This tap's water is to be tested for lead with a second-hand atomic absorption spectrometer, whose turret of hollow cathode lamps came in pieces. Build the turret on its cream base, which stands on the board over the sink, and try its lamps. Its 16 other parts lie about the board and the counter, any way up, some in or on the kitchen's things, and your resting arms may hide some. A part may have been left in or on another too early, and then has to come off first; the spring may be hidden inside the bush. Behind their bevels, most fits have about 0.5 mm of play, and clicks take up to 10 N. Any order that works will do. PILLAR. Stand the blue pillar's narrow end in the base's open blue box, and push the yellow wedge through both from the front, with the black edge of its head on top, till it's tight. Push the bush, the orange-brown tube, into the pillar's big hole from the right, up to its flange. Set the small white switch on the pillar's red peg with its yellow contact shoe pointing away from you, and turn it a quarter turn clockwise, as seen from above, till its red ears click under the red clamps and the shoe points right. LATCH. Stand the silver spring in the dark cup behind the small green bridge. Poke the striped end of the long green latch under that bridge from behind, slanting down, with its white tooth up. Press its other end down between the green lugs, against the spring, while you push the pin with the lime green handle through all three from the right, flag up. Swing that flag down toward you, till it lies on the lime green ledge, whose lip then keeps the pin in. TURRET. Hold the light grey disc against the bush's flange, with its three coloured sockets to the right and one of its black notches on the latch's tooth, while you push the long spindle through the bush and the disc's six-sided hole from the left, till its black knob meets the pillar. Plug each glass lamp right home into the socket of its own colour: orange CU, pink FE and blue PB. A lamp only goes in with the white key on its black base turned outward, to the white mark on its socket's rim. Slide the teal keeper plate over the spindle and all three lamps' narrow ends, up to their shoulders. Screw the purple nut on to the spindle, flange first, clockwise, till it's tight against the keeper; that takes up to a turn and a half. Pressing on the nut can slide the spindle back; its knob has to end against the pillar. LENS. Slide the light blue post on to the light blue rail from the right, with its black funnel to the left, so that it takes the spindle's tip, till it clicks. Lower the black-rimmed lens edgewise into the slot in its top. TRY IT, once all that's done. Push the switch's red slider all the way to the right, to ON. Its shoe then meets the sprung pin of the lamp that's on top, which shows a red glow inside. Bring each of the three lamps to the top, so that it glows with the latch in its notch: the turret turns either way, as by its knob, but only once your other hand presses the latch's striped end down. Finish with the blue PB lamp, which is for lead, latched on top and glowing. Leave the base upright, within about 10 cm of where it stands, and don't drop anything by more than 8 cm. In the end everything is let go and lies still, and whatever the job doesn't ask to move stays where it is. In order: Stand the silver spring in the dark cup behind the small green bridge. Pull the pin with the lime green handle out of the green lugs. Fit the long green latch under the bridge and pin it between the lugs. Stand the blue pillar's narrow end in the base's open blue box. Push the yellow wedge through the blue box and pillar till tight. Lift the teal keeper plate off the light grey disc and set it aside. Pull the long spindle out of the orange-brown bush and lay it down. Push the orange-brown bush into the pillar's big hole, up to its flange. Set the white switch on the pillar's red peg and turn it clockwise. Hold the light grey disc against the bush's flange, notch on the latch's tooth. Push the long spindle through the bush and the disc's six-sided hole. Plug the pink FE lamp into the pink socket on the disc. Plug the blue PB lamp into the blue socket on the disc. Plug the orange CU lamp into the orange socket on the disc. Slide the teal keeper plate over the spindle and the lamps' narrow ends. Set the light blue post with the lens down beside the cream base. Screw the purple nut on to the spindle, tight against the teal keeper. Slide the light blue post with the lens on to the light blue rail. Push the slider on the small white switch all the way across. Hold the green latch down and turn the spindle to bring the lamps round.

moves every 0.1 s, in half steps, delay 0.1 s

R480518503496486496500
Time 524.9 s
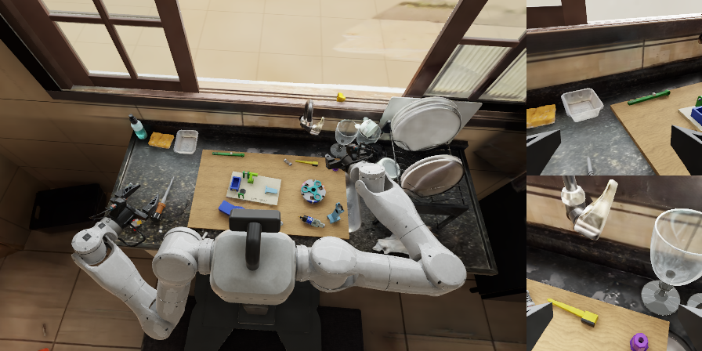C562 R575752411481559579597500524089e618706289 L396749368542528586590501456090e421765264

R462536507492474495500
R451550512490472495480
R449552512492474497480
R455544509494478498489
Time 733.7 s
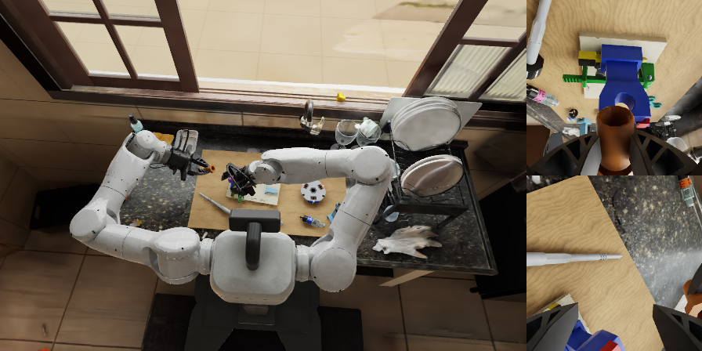C562 R466761381436576511440442555054e575677352 L448760395579562497505499600024e376717321

R495482520485516509500
R495484520484518507500
R493482521479522510500
R495484516484516507500 Le498488502
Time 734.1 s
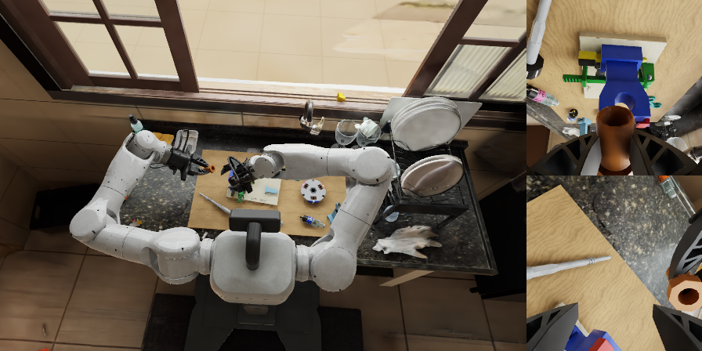C562 R464758384433573509452447570054e576679352 L448760395579562497505499600024e376716321

R497484520482516507500e502502500 Le498488502
R495482520477520510500
R497486518486516505500
R497488514486514505500 L500504498
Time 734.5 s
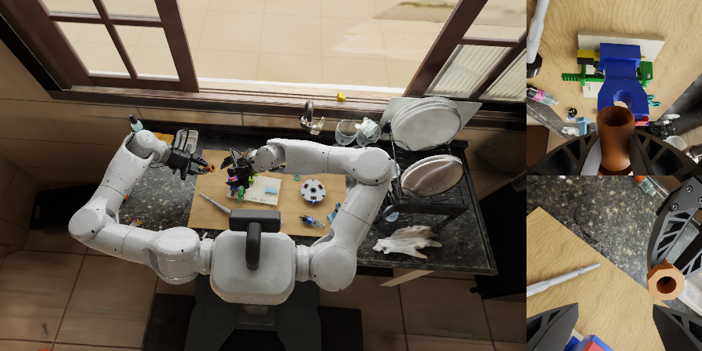C562 R464754387430571508464455582054e577680353 L448759395579562497505499600024e376715321

R493484517480518507500
R497488518482516507500
R497488514484514507500
R497488514482516507500
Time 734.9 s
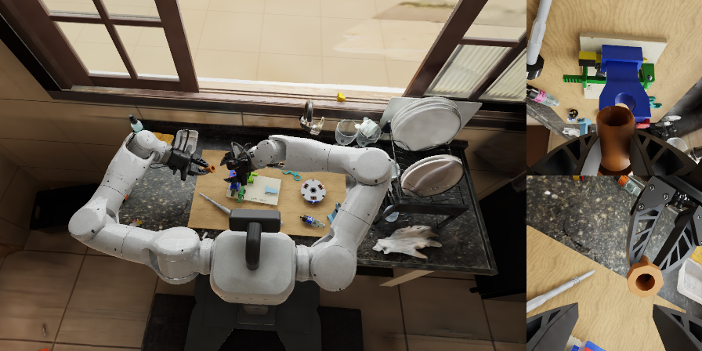C562 R462752389427568507475464590054e577682353 L448760394579562497505499600024e376715321

R497486514482516505500
R499492512490510503500
R499492510490508505500
R499492510484512505500
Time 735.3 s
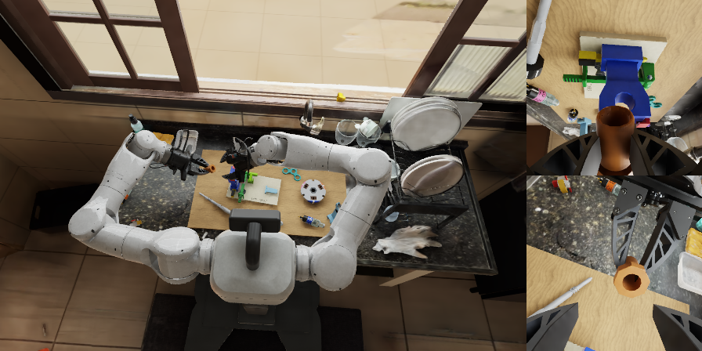C562 R462750391426567506484473595054e577683354 L448760394579562497505499600024e376715321

R499490512482514505500
R499492510488510505500
R499494510488510505500
R499494510486512505500
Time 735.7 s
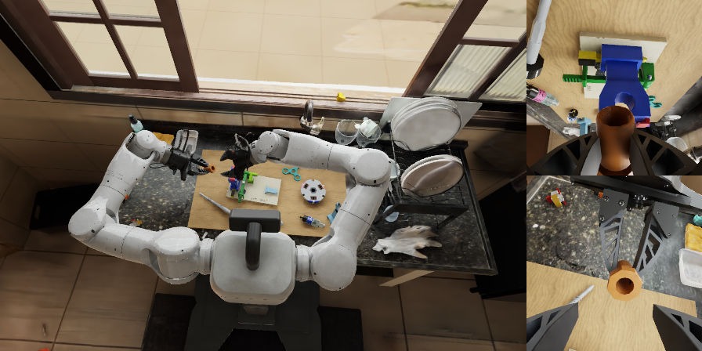C562 R461749392424565505492483598054e578685354 L448760395579562497505499600024e375715321

R501494510486512505500
R501494510486510503500 Le500488502
R501494510492508503500 Le500488502
R496498506496504502500
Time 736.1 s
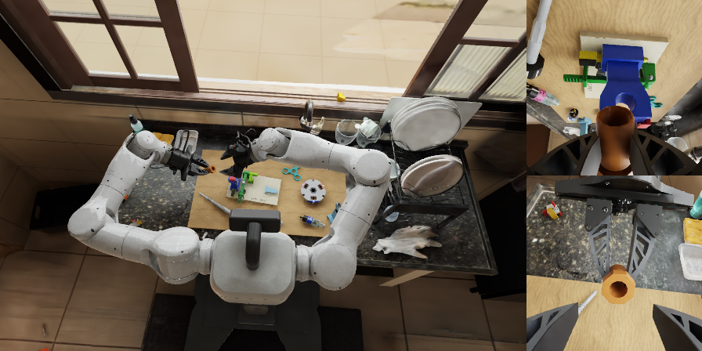C562 R461748393423563504500493600054e578686355 L449760394579561497505499600024e375714321

R496502504496504502500
R494504504494504500500 L500504498
R494502504496504500500
R494502504496504502500
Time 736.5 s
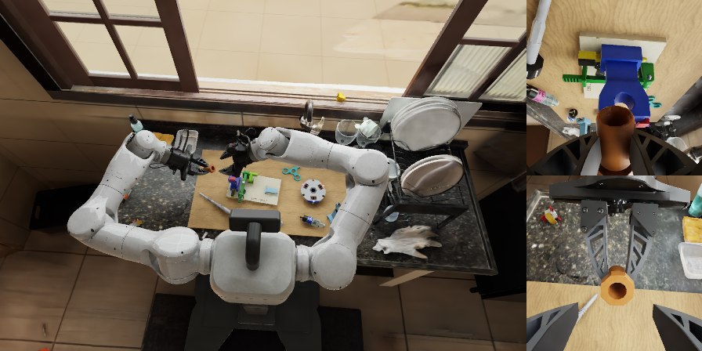C562 R460748393422563504502496600054e577687355 L448760395579562497505499600024e375714321

R494504504
R494504504496504500500e492496503
R492502505
R496502506498502500500
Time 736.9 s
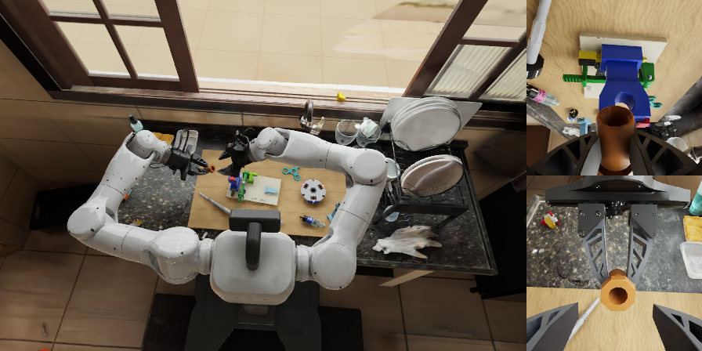C562 R459749393422562503504499600054e576687356 L448760395579562497505499600024e375714321

R498500506
R500500504
hold
hold
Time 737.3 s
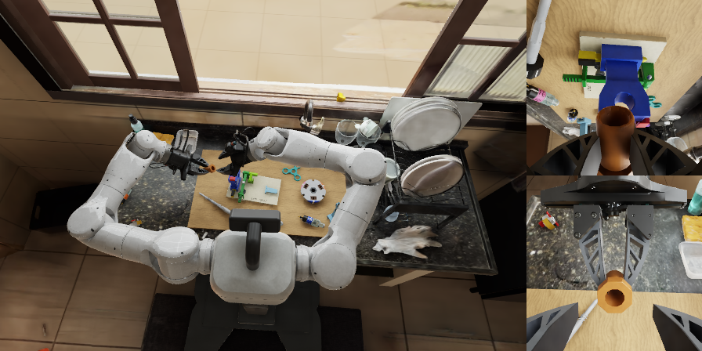C562 R458749394421562504505500600054e576688356 L448760395579562497505499600024e375714321

R488516501500502506500
R478526502501502510500
R478530500501500508500
R488518501
R490512503
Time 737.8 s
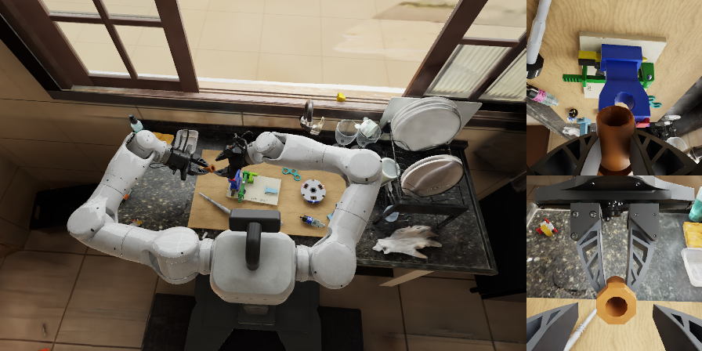C562 R454752394418557504505500600054e574691358 L448760395579562497505499600024e375714321

R486510505
R484512503
R492508503
R492506503
